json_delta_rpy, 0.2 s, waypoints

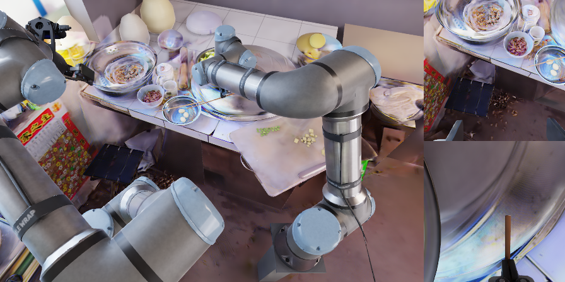R 636 -71 116, 0 0 -100, -92 -39 0, 4. L 372 376 435, 47 0 -88, 1 -100 0, 88. Camera -193 -28 940, 57 1 -82, 0 -100 -1

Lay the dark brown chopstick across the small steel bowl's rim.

{"right": {"position": {"x": -20.5, "y": 107.6, "z": -3.0}, "rotation": {"roll": 0.0, "pitch": 0.0, "yaw": -6.3}, "grip": 0.00}}
